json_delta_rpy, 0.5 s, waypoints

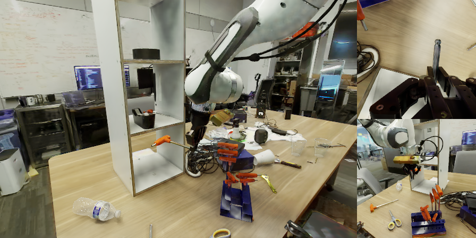R 566 14 272, 15 8 -99, -36 93 2, 9. Camera 80 429 587, 78 -55 -29, -58 -82 -1

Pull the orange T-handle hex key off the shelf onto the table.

{"arm": {"position": {"x": 53.7, "y": 27.8, "z": -115.9}, "rotation": {"roll": -0.3, "pitch": -2.5, "yaw": 39.6}, "grip": 0.00}}
